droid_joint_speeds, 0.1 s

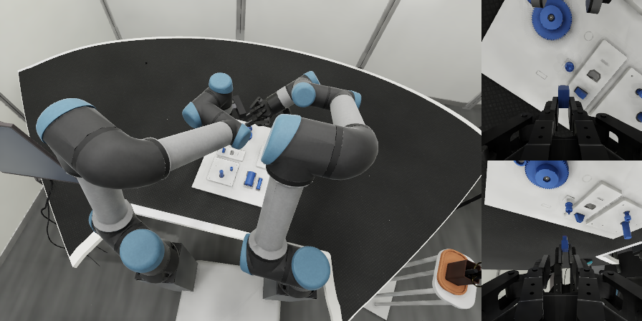R joints -189 -64 95 -86 -44 47, 550 -25 153, -27 77 -57, -95 -33 0, 26. L joints -214 -77 112 -125 -90 32, 507 73 108, 0 1 -100, -91 -42 0, 11. Camera -124 -36 1061, 47 2 -88, 9 -100 2

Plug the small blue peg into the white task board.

[-0.21, 0.00, -0.35, 0.51, -0.13, -0.24, 0.69, -0.18, -0.11, 0.14, -0.02, 0.00, -1.64, 1.00]
